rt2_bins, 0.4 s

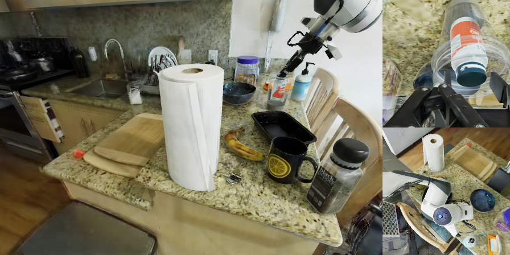R 647 -181 161, 44 23 -87, -46 89 0, 53. Camera 248 589 388, 69 -50 -52, -60 -80 -3

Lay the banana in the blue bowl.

0 128 128 128 128 128 128 100
